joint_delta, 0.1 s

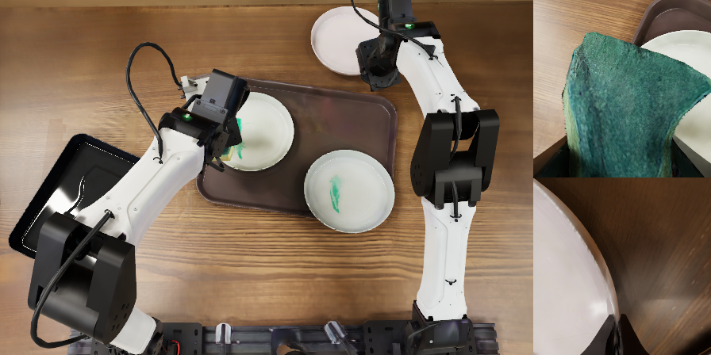R joints 4 144 122 -49 -5 77, 561 -196 30, 32 10 -94, -90 -28 -33, 3. L joints -24 99 70 -37 -17 -36, 386 133 120, 47 11 -88, 27 -96 3, 52. Camera 29 29 904, 31 0 -95, -1 -100 0

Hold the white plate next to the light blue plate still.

R504506495500503505497 L500500500500500500459
